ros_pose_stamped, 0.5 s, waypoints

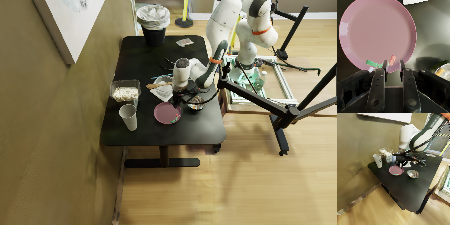R 449 313 95, 5 0 -100, -67 -74 -3, 25. Camera 464 1075 1037, 3 -60 -80, -100 -5 0
pose: {position: {x: 0.4488, y: 0.3132, z: 0.0946}, orientation: {x: -0.933, y: 0.358, z: -0.022, w: 0.007}}
gripper: {position: 0.0248}

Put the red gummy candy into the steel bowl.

pose: {position: {x: 0.4467, y: 0.3226, z: 0.0507}, orientation: {x: -0.935, y: 0.354, z: -0.022, w: 0.007}}
gripper: {position: 0.0254}
